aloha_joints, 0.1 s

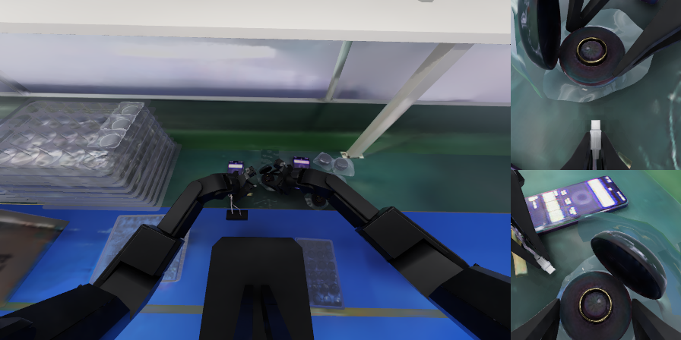R joints -13 26 39 -88 -25 32 29, 480 -39 36, 32 73 -60, 91 -41 -1, 55. L joints 4 -16 -23 92 15 -42 -43, 449 38 23, 30 -64 -70, -91 -42 0, 8. Torso joints 40. Base. Camera 218 26 569, 49 0 -87, 1 -100 1
[0.067, -0.286, -0.410, 1.605, 0.270, -0.737, -0.755, 0.08, -0.235, 0.453, 0.688, -1.533, -0.433, 0.551, 0.507, 0.55, 0.040, 0.000, 0.000, 0.000]

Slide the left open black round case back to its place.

[0.068, -0.282, -0.412, 1.602, 0.266, -0.736, -0.755, 0.00, -0.240, 0.469, 0.695, -1.527, -0.432, 0.581, 0.485, 0.44, 0.040, 0.000, 0.000, 0.000]
